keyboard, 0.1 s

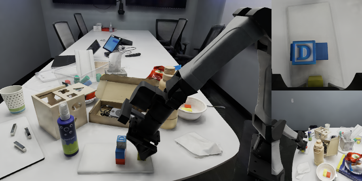R 41 429 417, -47 88 4, 8 0 100, 46. Camera 458, 1 44 90, 100 -3 0

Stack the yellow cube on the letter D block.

> x1
